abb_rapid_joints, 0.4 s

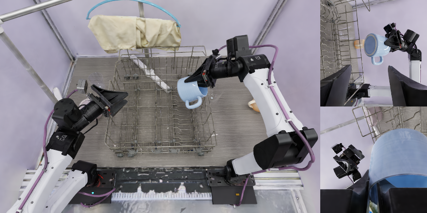R joints 8 87 90 -56 -48 52, 307 -112 318, 29 79 -54, -28 -46 -84, 9. L joints -14 39 33 2 27 -74, 241 136 305, 76 -65 -6, -11 -22 97, 66. Camera -112 -6 856, 50 1 -87, -1 -100 -1
T_ROB_R: MoveAbsJ [8.1,86.7,89.9,-56.2,-47.8,51.6], vmax, fine, tool0;
T_ROB_R: g_MoveTo 8.9;
T_ROB_L: MoveAbsJ [-14.0,38.9,32.8,2.5,27.3,-74.4], vmax, fine, tool0;
T_ROB_L: g_MoveTo 65.7;

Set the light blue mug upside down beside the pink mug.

T_ROB_R: MoveAbsJ [15.9,90.2,89.6,-27.1,-56.1,76.6], vmax, fine, tool0;
T_ROB_R: g_MoveTo 0.0;
T_ROB_L: MoveAbsJ [-37.5,48.3,24.3,37.3,-0.8,-93.4], vmax, fine, tool0;
T_ROB_L: g_MoveTo 66.2;
